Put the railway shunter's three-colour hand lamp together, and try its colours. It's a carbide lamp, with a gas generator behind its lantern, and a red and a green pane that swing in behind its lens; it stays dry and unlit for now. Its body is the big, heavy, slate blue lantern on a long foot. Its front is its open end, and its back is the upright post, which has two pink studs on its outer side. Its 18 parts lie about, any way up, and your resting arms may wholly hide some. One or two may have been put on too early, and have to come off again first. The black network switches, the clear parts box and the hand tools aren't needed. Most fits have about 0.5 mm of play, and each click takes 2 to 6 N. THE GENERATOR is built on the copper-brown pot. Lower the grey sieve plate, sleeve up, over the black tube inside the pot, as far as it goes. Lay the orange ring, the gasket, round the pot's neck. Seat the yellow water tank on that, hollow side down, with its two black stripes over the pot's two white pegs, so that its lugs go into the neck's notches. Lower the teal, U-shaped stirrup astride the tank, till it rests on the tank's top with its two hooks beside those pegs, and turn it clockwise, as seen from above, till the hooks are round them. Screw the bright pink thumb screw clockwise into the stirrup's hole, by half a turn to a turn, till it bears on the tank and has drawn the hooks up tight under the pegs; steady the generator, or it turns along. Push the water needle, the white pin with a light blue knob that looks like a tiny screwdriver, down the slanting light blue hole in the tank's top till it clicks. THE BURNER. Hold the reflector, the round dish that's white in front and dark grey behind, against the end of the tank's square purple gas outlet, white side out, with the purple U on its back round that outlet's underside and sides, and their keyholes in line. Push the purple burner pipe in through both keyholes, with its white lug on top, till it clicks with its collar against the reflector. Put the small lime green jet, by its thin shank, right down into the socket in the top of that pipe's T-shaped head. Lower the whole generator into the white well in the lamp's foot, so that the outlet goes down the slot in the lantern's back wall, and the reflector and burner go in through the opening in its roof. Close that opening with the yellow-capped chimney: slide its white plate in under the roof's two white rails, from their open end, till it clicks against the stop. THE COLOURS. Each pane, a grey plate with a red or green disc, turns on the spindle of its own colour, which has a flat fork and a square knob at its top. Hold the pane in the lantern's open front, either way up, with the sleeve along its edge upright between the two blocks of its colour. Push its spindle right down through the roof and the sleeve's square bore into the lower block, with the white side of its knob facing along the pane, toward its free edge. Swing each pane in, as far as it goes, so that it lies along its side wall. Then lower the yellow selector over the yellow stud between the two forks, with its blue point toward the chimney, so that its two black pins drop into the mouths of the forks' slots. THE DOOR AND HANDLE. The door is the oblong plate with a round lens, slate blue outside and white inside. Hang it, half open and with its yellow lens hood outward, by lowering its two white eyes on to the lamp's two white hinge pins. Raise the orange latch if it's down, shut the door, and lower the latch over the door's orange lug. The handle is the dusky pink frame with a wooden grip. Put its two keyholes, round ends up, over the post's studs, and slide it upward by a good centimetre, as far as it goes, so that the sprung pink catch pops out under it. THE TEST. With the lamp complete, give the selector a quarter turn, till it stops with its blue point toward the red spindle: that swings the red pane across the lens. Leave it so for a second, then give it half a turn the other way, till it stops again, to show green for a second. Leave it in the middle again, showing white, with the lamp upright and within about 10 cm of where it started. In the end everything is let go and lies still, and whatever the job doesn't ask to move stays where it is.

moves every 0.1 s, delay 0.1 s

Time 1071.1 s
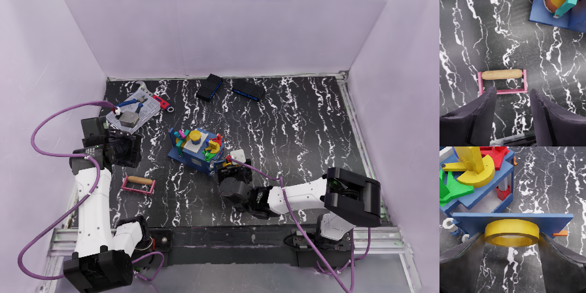C560 R501720355483527595598498518060 L428693355518576563596498474036

R495497501
R498500500
hold
hold
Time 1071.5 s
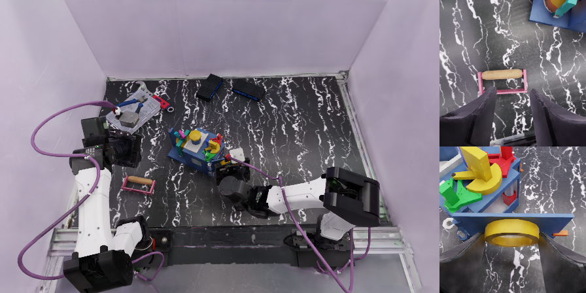C560 R499719355481526595598500519060 L428693355518576563596498474036

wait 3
R501501500
R501502500
R501503500
R501504500
R501505500
R501504500
R501504500
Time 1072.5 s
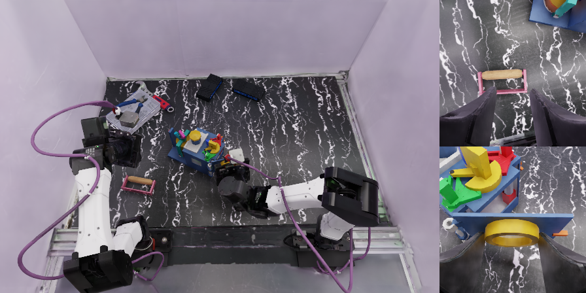C560 R499720355482526595598499519060 L428693355518576563596498474036

R502504500
R502505499
R503504499
R503504499
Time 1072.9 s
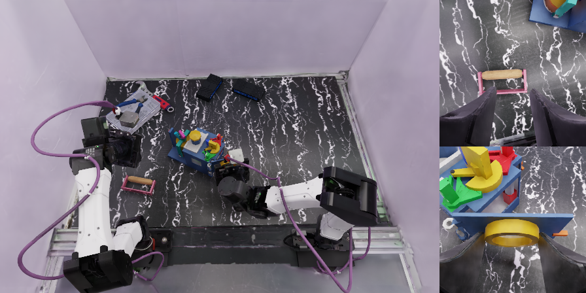C560 R498720355482526595598500519060 L428693355518576563596498474036

R504504499
R504504499
R504504499
R504505499
R504505499
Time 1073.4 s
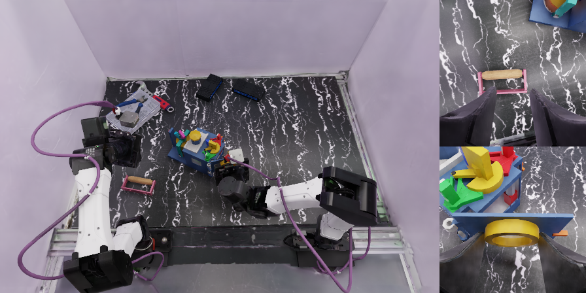C560 R498720356481526595598501519060 L428693355518576563596498474036

R503504499
R502502500
hold
hold
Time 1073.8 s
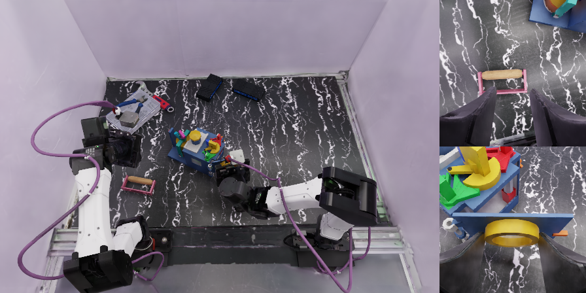C560 R499721355482526595598500519060 L428693355518576563596498474036

R501500500
R500498500
R501499500
R500500500
R500501500
hold
R500502500
R500502500
R500502500
R500503500
R500503500
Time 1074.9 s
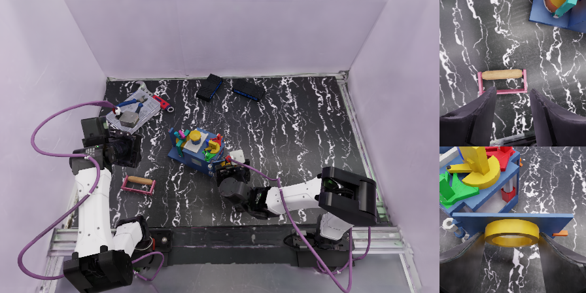C560 R499721355482526595598500519060 L428693355518576563596498474036

R500504500
R500505500
R500505500
R500505500
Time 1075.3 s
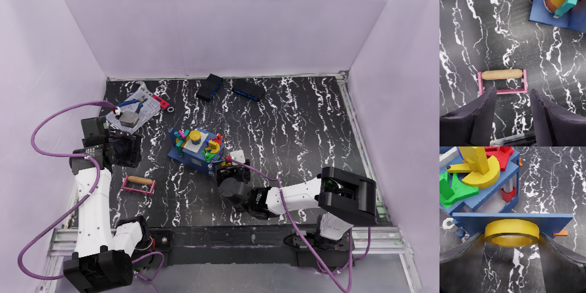C560 R499721355481526595598501519060 L428693355518576563596498474036

R500505500
R500505500
R500505500
R500505500
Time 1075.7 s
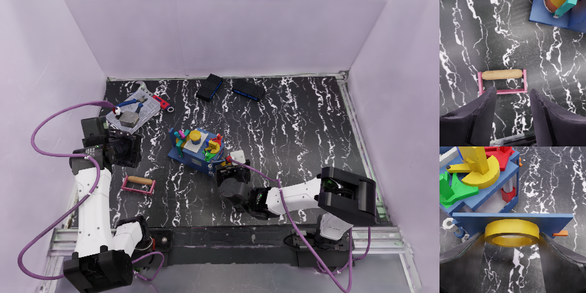C560 R499721355481525595598501519060 L428693355518576563596498474036

R500505500
R500505500
R500505500
R500505500
R500505500
R500505500
R500505500
R500505500
R501505502500496497490
R502506504500492496490
R501507499499499496490
R500505493499509497490
R501505497500503496490
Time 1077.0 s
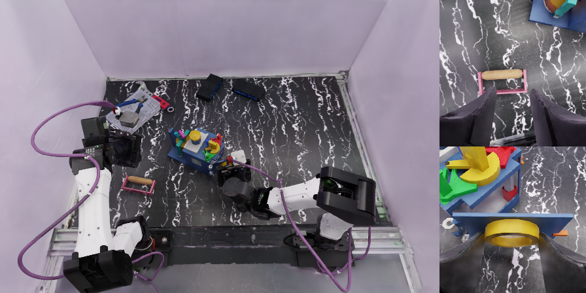C560 R499723355479526594598501522060 L428693355518576563596498474037

R504505506500495496490
R503503502500499498490
R501503494500507498490
R502502498500502497490
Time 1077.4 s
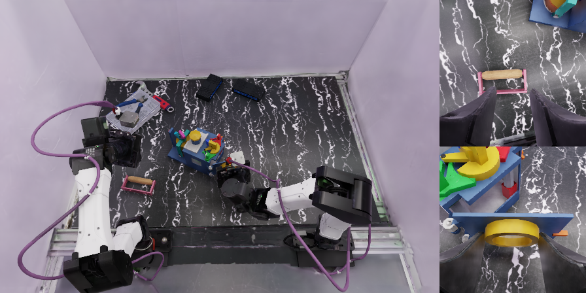C560 R499725355479526594598500521060 L428693355518576563596498474037

R504502505501496497490
R503502507500492498490
R501502501500497498490
R502501496500504497490
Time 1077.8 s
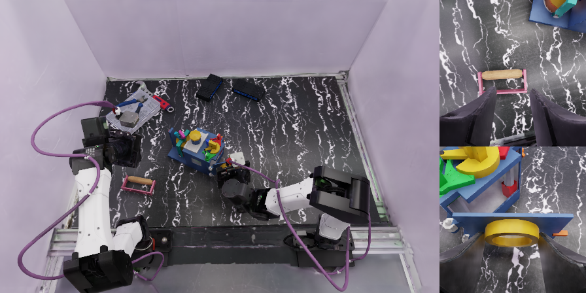C560 R499726356478526594597500522060 L428693355518576563596498474037

R502501493500509497490
R504502494500512497490
R504503498500507497490
R504504502500501497490
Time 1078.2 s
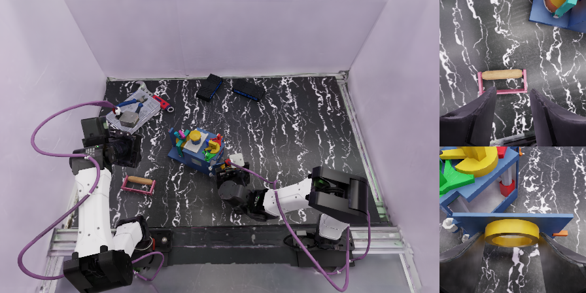C560 R499725355483525595598500517060 L428693355518576563596498474037

R504504505499497497490
R503504503499497497490
R502504502499497497490
R502504501499498497490
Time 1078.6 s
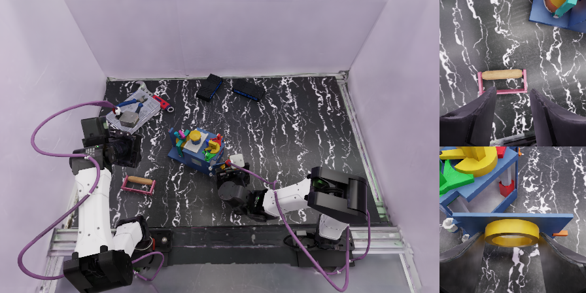C560 R499725355483525595598500518060 L428693355518576563596498474037

R502504501499498497490
R502504501499498497490
R502504501499498497490
R502504501499499497490
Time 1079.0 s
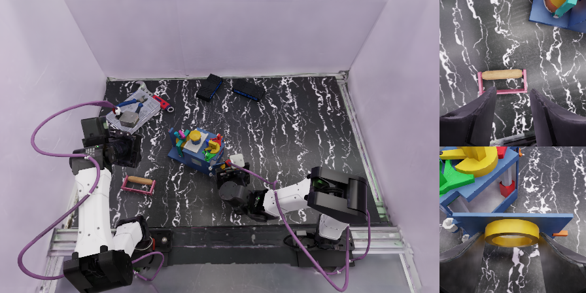C560 R499725355482525595598500518060 L428693355518576563596498474037

R502504501499499497490
R502504501499499497490
R502504500
R502504500
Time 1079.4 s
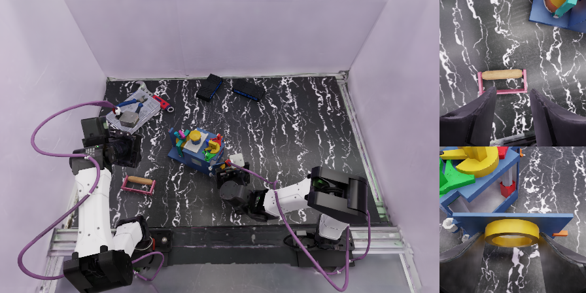C560 R499725355481525595598499519060 L428693355518576563596498474037

R503504500
R503504500
R500501504500493499490
R498498508501486500490
R496498511501479500490
